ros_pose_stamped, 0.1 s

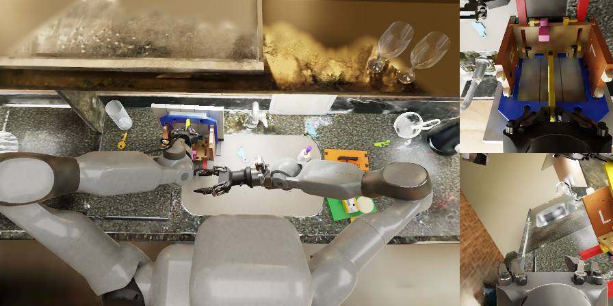R 309 96 168, -8 97 -21, 91 -1 -42, 69. L 486 129 247, 71 -2 -71, 3 100 0, 8. Camera 50 -5 1217, 33 -1 -94, 1 -100 1
right_pose: {position: {x: 0.3094, y: 0.0957, z: 0.1682}, orientation: {x: -0.638, y: -0.444, z: -0.314, w: 0.545}}
right_gripper: {position: 0.0685}
left_pose: {position: {x: 0.4862, y: 0.1291, z: 0.2467}, orientation: {x: 0.013, y: 0.924, z: -0.004, w: 0.383}}
left_gripper: {position: 0.0080}

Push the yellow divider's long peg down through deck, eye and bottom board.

right_pose: {position: {x: 0.3094, y: 0.0958, z: 0.1683}, orientation: {x: -0.638, y: -0.444, z: -0.314, w: 0.545}}
right_gripper: {position: 0.0689}
left_pose: {position: {x: 0.4865, y: 0.1299, z: 0.2452}, orientation: {x: 0.014, y: 0.924, z: -0.004, w: 0.383}}
left_gripper: {position: 0.0000}
